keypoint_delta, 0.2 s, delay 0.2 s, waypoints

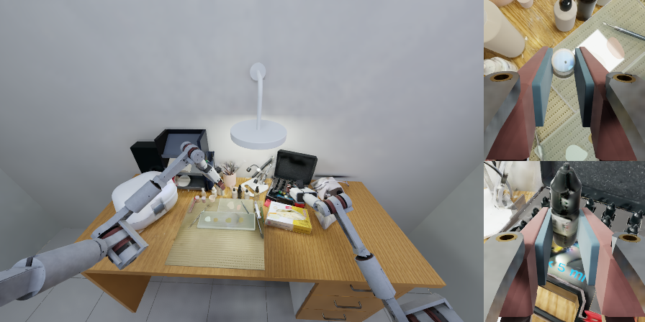R 250 593 623, -3 50 87, 100 0 4, 17. L -111 590 622, 30 91 30, 72 0 -70, 15. Base. Camera 734, -1 57 82, 100 1 0

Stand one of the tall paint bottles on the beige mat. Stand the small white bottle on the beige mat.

R499492497508501500495501500 L497492497496499502507499494 B499500500
